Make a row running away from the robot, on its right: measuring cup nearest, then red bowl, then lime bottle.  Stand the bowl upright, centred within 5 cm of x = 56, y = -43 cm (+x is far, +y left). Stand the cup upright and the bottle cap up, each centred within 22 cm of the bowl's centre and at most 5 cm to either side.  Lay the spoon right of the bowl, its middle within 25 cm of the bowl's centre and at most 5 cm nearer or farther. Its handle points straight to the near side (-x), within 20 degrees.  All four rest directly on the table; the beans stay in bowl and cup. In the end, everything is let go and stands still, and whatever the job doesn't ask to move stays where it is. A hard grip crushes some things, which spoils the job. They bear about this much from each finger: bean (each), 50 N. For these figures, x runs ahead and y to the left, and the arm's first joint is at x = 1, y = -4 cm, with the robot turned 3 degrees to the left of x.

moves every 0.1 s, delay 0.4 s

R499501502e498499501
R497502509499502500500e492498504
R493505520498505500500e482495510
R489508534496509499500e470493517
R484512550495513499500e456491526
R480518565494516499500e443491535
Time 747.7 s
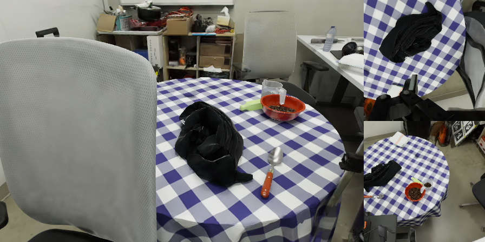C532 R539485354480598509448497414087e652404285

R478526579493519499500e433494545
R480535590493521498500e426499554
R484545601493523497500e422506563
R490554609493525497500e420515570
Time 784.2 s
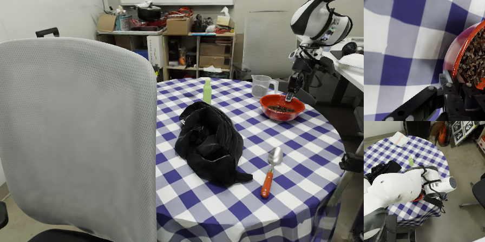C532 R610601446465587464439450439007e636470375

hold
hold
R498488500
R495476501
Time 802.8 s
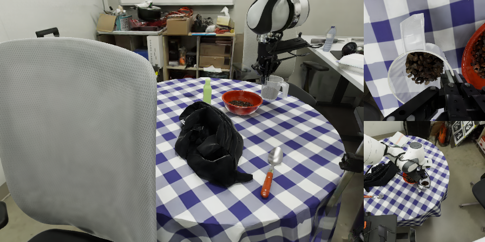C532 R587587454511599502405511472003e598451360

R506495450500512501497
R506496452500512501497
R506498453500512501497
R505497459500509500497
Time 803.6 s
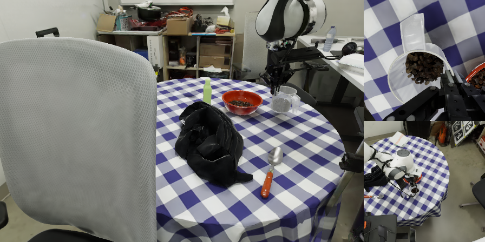C532 R590589433511599500401511493003e595441352

R502505482500503501497
R500503484500503501497
R498505486
R498507488
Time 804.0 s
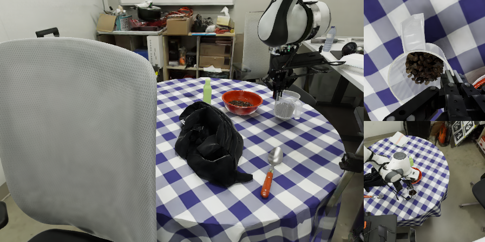C532 R590591428511599500401511497003e594441351

R498509489
R498509489
R498507490
R498504491
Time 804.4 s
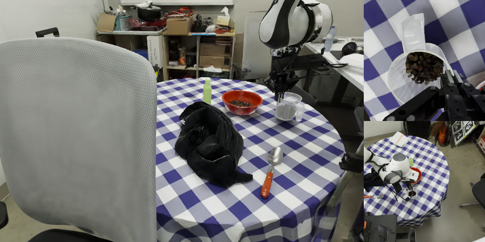C532 R591593427511599500401511498003e593441351

R498502492
R497501492
R498501492500502501528
R500501493500501501528
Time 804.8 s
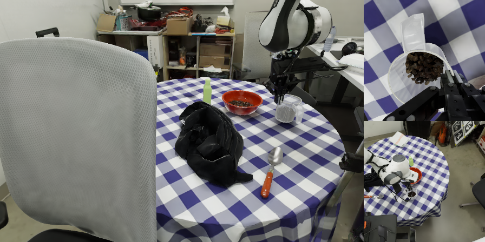C532 R591594427512599500401512498003e593442352

R500500494500501501527
R501498496500500501518
R500497498500500500510
R500496499
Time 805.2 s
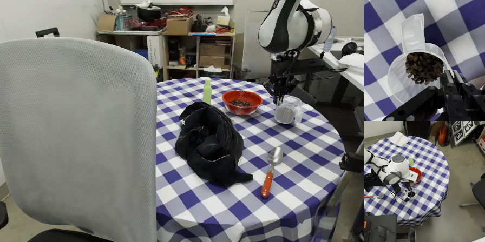C532 R590595425511599500401511499013e593442352

R499496500
R500497500
R500498499
hold
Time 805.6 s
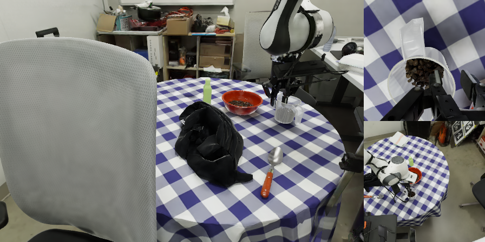C532 R590595425510599500401510500032e593442352

hold
hold
hold
hold
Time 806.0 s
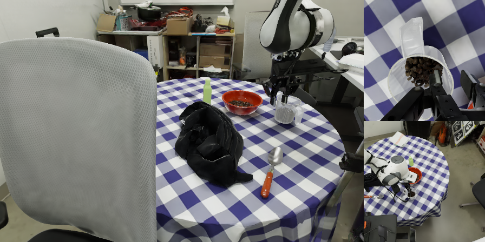C532 R590594425510599501401510500032e594441351

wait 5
R501490500
R500480501
R498467499
R495457496
R490459481500503501500
R486466468500505502500
